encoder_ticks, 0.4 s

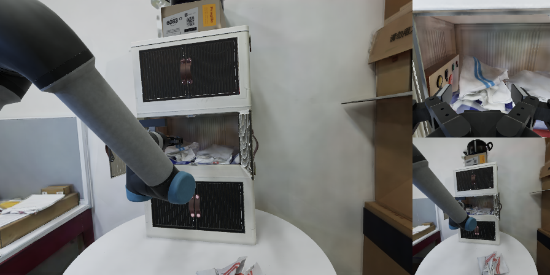R joints -195 -60 110 -226 -61 -2, 727 72 416, 97 25 -7, 25 -97 0, 85. Camera 30 -384 487, 92 38 -8, 38 -92 -5
-166,1364,3305,-521,1352,2023,85

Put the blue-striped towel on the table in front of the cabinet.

-133,1428,3191,-477,1320,2028,80
